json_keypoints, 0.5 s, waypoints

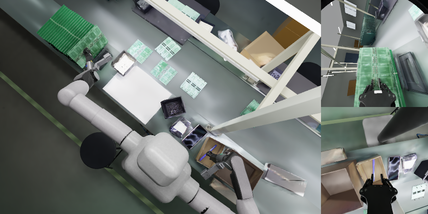R 217 -229 125, -6 16 -98, 19 97 15, 26. L 252 832 152, 50 79 -36, -2 -40 -92, 19. Camera 66 52 1377, 16 12 -98, 63 -77 1
{"right": {"points": [224.4, -248.1, 243.2, 212.5, -251.2, 121.6, 221.1, -206.4, 128.4]}, "left": {"points": [191.7, 737.4, 195.0, 251.6, 824.2, 134.5, 252.3, 839.8, 170.0]}}

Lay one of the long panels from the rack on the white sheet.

{"right": {"points": [224.3, -248.1, 243.1, 212.3, -251.6, 121.4, 221.0, -206.2, 128.2]}, "left": {"points": [136.8, 682.7, 236.6, 220.9, 719.0, 158.4, 224.2, 733.8, 171.4]}}
